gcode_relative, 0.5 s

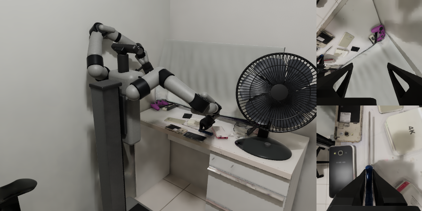R 423 -250 25, -1 49 -87, 100 1 0, 17. L 396 169 330, 55 3 -84, 47 82 33, 89. Camera -835 -954 715, 71 61 -34, 65 -76 0

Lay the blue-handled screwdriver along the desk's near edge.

T1 G91 G1 X0.0 Y-1.1 Z-7.6 A0.0 B0.0 C0.0 S11.1
